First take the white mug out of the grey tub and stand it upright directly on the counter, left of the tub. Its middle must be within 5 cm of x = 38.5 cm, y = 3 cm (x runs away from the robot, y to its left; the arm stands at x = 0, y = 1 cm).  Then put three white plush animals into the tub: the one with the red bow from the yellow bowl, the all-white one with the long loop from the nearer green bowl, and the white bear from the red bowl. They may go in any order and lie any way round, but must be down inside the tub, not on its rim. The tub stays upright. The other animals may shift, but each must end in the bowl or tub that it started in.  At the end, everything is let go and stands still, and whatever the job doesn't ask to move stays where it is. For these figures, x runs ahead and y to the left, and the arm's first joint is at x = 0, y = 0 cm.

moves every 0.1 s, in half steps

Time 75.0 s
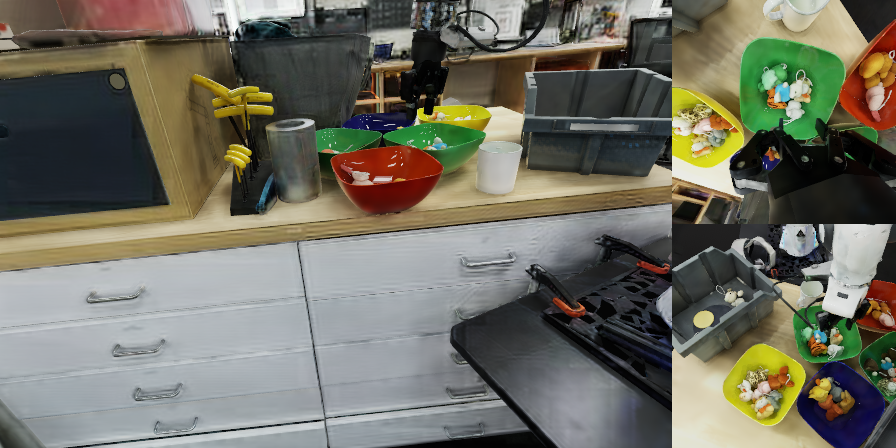C528 R545547457491599505426497433060e607432361

R481568522
R486544519
R486528516
R488516515
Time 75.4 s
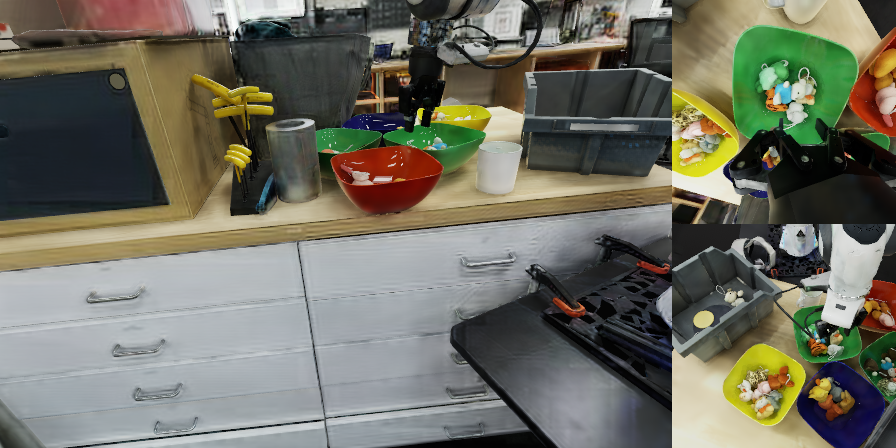C528 R544553458491599505426497433060e605434364

R489510512
R489510512
R490512511
R492512510
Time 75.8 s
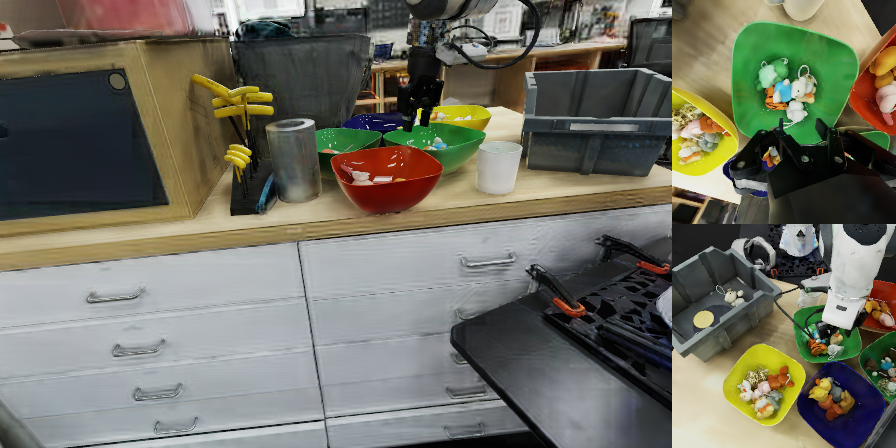C528 R543553459491599505426496433060e604434365

R494510509
R496508505
hold
hold
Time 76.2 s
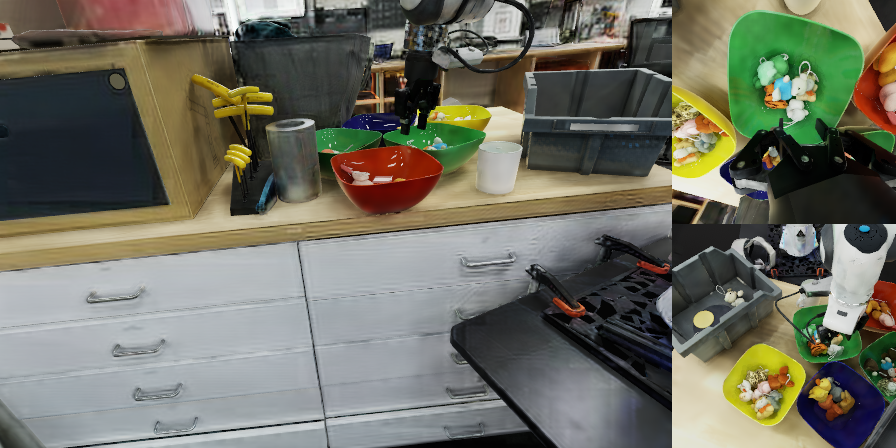C528 R542555460491599504426496433060e603435366

R503496498
R505496497
R505496497
R505496497
R504496495
R504496495
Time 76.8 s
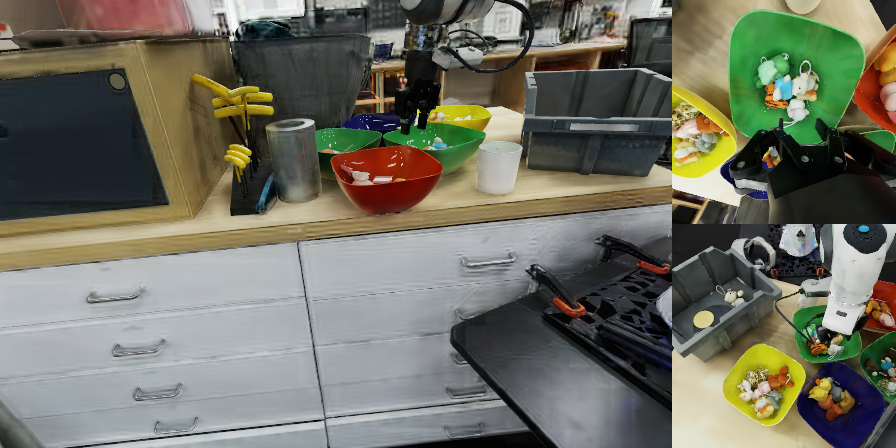C528 R543554460491599504426496433060e603435367

R501496494
R501496494
R495516496
R491534496
R488556500
R488574503
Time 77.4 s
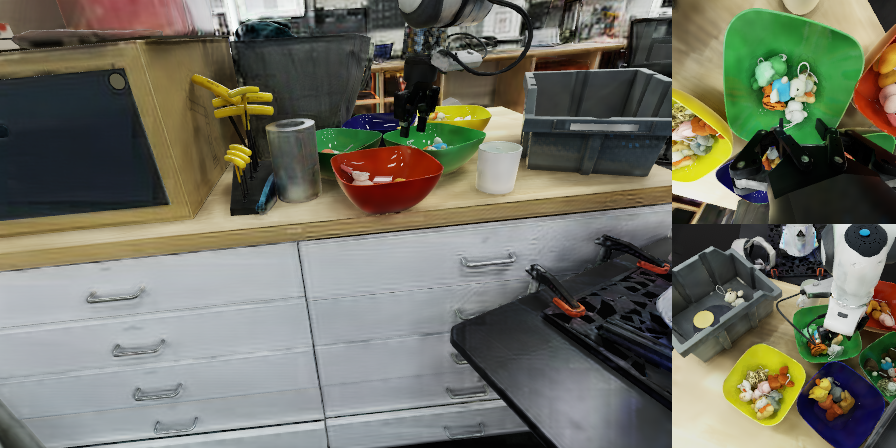C528 R542556459491600503426496433060e602436367

R488578510
R489578512
R490566514
R491556513
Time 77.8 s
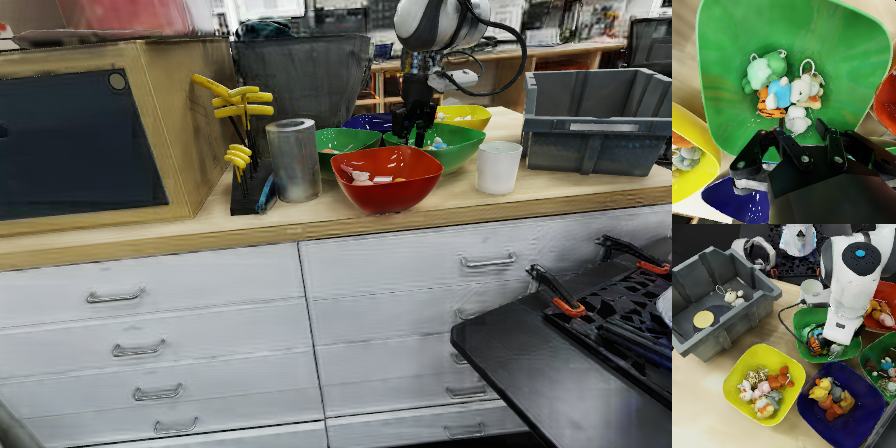C528 R541566459492600502426495433060e599439371

R491538513
R493524511
R493516511
R493512511
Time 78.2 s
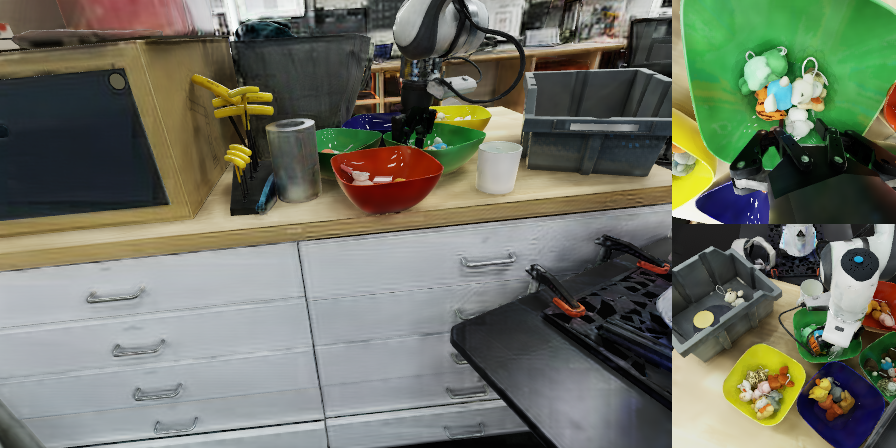C528 R541569459492600502426495433060e598440373

R493512511
R493512511
R494512509504498502460
R496510505503498501460
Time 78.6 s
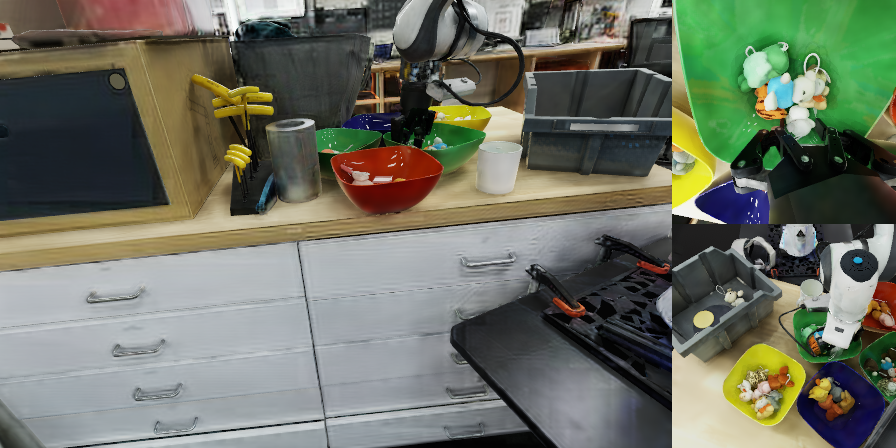C528 R540570460491599504426496433054e598440373

R497506502503498501460
R498502501500500500460
R500500500500500500460
R500500500500500500460
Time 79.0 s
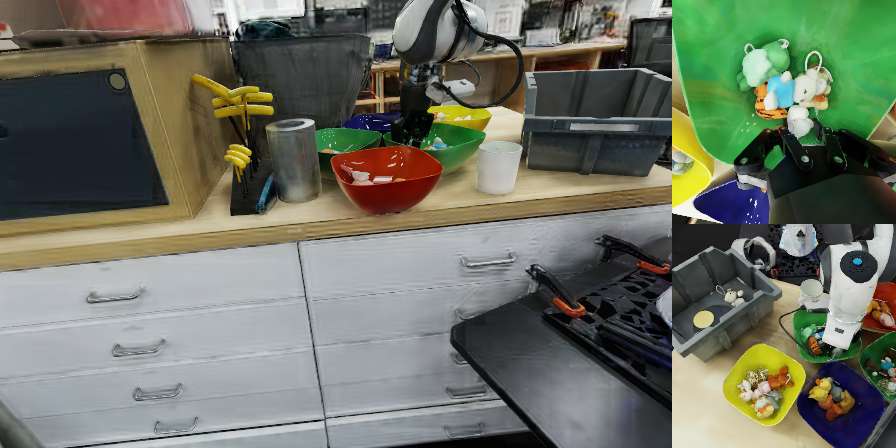C528 R540570460491599504426496432047e597441374

R500500500500500500460
hold
R502480499
R503460498
R507426496
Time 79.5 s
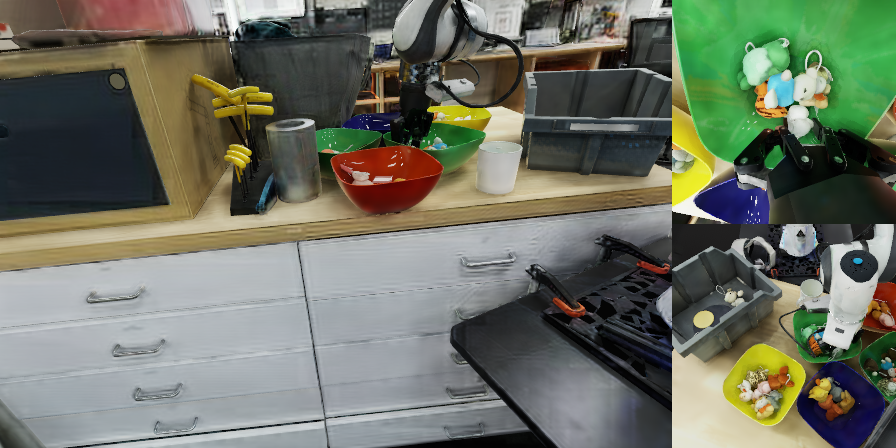C528 R540569461490599505426496432047e598440373

R512396493
R526358486
R539334480
R573328477497500495490
